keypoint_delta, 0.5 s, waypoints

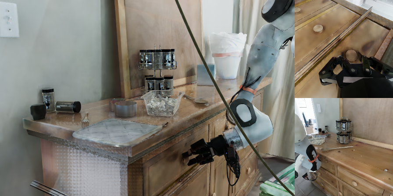R 155 448 1049, -90 44 3, -38 -74 -55, 57. Camera 547, 0 19 98, 100 0 0

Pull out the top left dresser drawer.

R502496500479461472519537529
